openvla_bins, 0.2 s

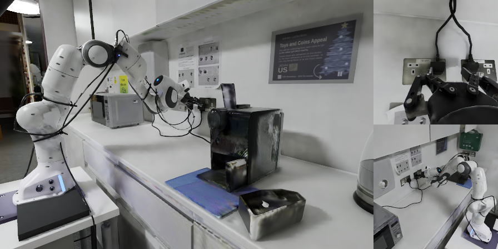R 62 -125 1309, 62 30 72, -72 -14 68, 86. Camera 327, 0 -98 -19

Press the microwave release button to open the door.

80 132 137 126 118 139 210
